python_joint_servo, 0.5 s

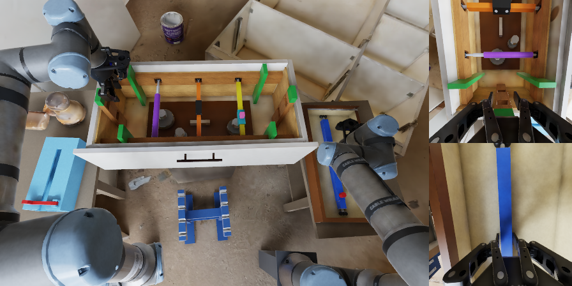R joints -95 -101 -119 -50 90 -7, 466 -520 572, -1 0 -100, 3 -100 0, 36. L joints -76 -100 -81 -89 90 100, 581 351 814, -1 0 -100, -100 -7 1, 52. Camera 148 6 1476, 37 -1 -93, 4 -100 2
right.servo_j([-1.655, -1.759, -2.081, -0.880, 1.569, -0.122])
right.gripper.move(0.036)
left.servo_j([-1.327, -1.751, -1.417, -1.554, 1.570, 1.742])
left.gripper.move(0.052)

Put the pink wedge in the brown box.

right.servo_j([-1.657, -1.698, -2.041, -0.974, 1.574, -0.124])
right.gripper.move(0.052)
left.gripper.move(0.053)
